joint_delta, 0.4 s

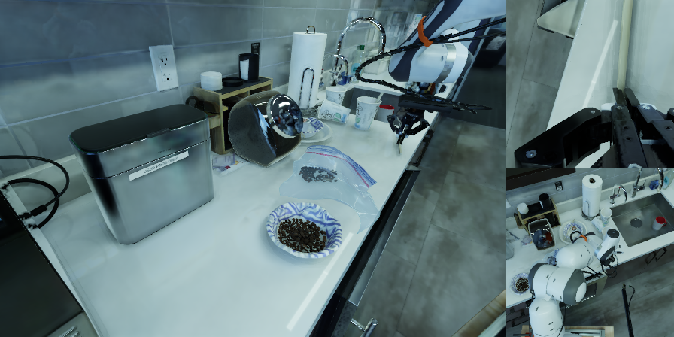R joints 5 29 -32 -115 24 139 7, 547 -260 19, 1 0 -100, 75 66 0, 5. Camera 81 566 402, 75 -38 -54, -44 -90 1

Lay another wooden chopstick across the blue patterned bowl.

R587393469447413462565495
